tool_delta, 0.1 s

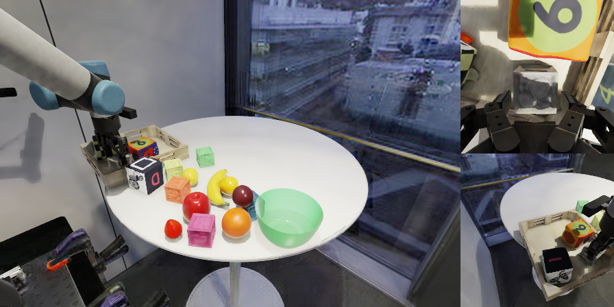R -378 396 686, 0 100 0, 84 0 -55, 65. Camera 452, 0 48 88, 100 0 0

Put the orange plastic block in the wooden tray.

R501500484500500500501
